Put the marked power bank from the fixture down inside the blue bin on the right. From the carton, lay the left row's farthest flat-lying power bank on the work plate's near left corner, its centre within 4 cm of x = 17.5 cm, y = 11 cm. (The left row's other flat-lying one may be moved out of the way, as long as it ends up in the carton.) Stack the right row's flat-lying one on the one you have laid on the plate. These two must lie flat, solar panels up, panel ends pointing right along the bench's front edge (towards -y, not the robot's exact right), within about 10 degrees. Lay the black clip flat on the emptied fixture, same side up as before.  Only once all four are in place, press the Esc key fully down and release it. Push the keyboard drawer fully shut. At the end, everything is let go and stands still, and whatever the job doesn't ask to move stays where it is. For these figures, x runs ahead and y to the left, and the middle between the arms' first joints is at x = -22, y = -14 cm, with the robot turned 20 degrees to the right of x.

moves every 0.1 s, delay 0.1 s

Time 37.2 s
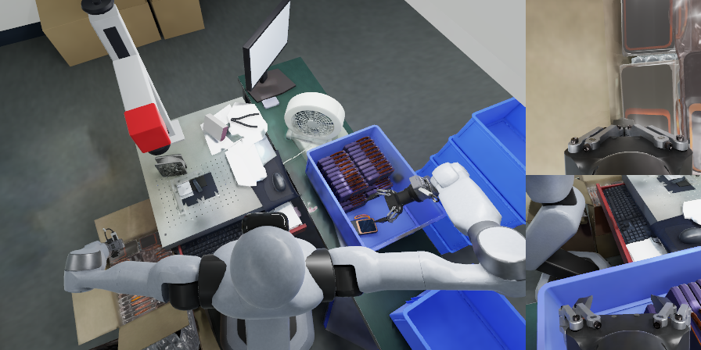C562 R596755345433574491489502599085e629656275 L313865341487594531539534414000e364718283

L504503493
L505501489
L506502486
L504488488
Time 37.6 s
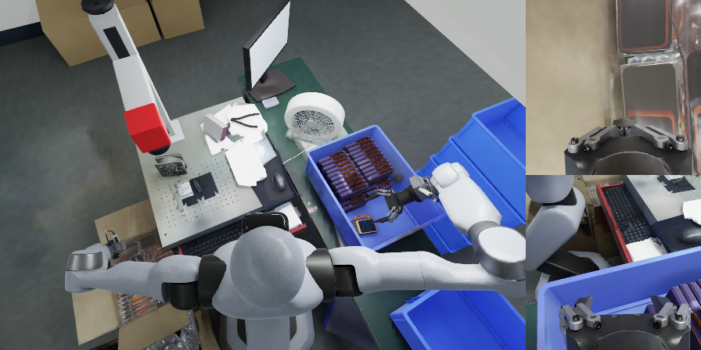C562 R596755345433574491489502599085e629656275 L314866340486594532539535415000e364718283

L503474492
L506479493493500497540
L513491493487500494540
L514496496487500494540
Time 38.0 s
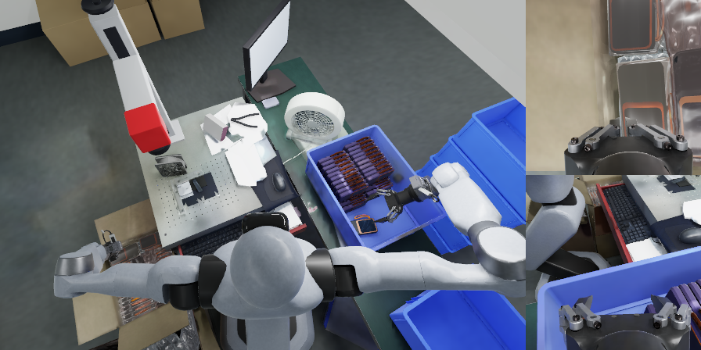C562 R596755345433574491489502599085e629656275 L316860334489597523540526412018e362711280

L508495497489500496540
L506497497491500497538
L503498501496500498525
L502498500496500498511
